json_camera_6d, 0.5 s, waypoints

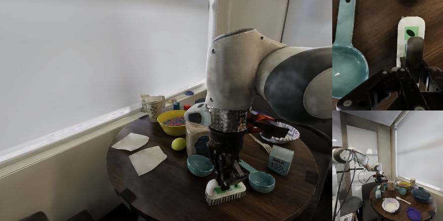R 143 182 421, 8 92 39, 23 36 -90, 20. Camera 393, -8 -92 -38
{"arm": {"position": [0.143, 0.182, 0.421], "rotation": [0.969, -0.165, 0.185, 0.234, 0.359, -0.904], "gripper": 0.020}}

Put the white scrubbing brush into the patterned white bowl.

{"arm": {"position": [0.146, 0.179, 0.420], "rotation": [0.971, -0.160, 0.178, 0.225, 0.363, -0.904], "gripper": 0.000}}
